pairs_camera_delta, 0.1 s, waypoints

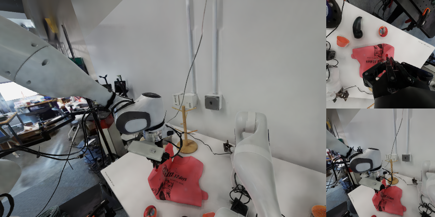R -33 267 545, 2 92 40, -92 -14 37, 8. Camera 632, -15 -93 -35

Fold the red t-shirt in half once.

position x=+45 y=+12 z=-13 rotation rx=+0.7 ry=-0.7 rz=+1.4 grip=-8
